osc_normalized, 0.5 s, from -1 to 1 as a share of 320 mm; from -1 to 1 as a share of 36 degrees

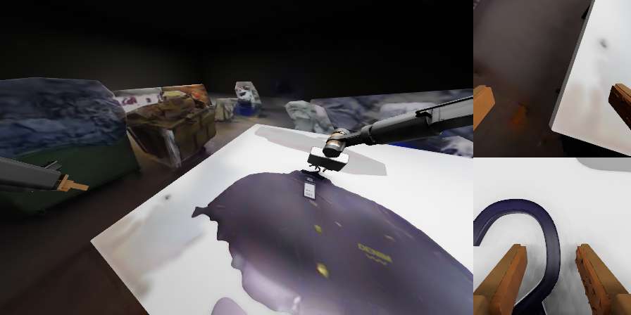R 738 -445 18, 43 -27 -86, -54 -84 -1, 29. L 460 469 158, 51 -26 -82, -15 -97 21, 72. Base. Camera 183 1 437, 85 -1 -53, -1 -100 1

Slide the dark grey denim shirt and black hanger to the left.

[0.000, 0.002, -0.005, 0.000, 0.000, 0.000, 0.33, 0.000, 0.000, 0.000, 0.000, 0.000, 0.000, -1.00, 0.000, 0.000, 0.000]
